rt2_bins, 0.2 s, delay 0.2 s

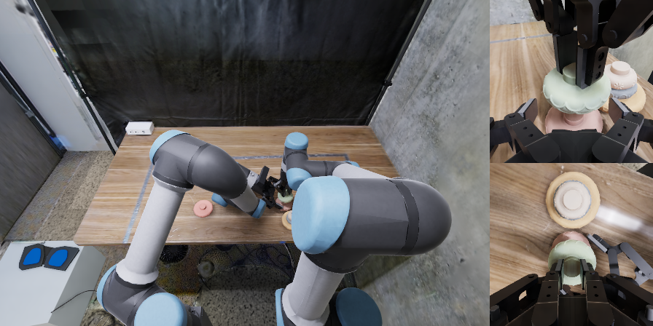R 467 -149 102, -1 0 -100, -34 94 0, 20. L 472 -146 42, -32 -85 -42, -94 35 0, 85. Camera -121 44 930, 68 -2 -74, -3 -100 0

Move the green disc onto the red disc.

0 128 128 128 128 128 128 255 128 128 128 128 128 128 0
